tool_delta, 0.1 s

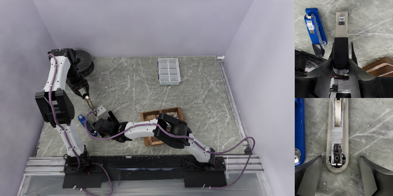R -216 942 387, -52 58 62, 75 -4 66, 63. L -315 799 496, 6 100 -7, 75 0 66, 27. Camera 962, 2 86 52, 100 -2 0

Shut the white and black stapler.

R520497490500529503501 L510501501500506498489
